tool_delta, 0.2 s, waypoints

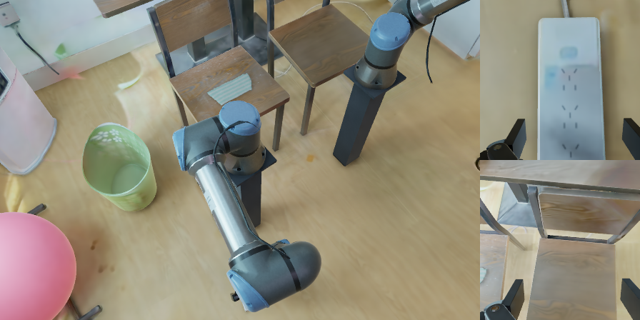R 289 724 1366, -27 89 37, 80 0 60, 88. L -26 1658 380, -11 94 32, 95 0 32, 88. Camera 1289, -3 86 51, 100 4 0

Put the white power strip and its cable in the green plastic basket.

L500499513500500500500
